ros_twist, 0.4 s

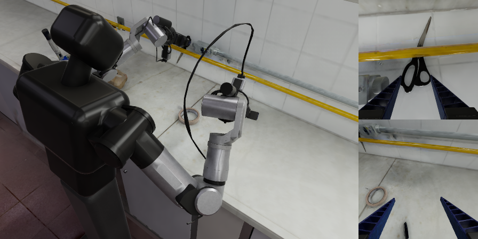R 437 -322 177, 78 22 -59, 26 -96 -1, 103. L 729 143 179, 82 5 -57, -1 100 8, 66. Camera -342 -653 907, 57 44 -69, 61 -79 0

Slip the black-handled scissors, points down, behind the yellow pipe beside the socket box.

right_twist: {linear: {x: 0.000, y: 0.000, z: 0.000}, angular: {x: 0.00, y: 0.00, z: 0.00}}
right_gripper: {position: 0.103}
left_twist: {linear: {x: 0.001, y: -0.002, z: -0.009}, angular: {x: 0.00, y: 0.00, z: 0.00}}
left_gripper: {position: 0.025}
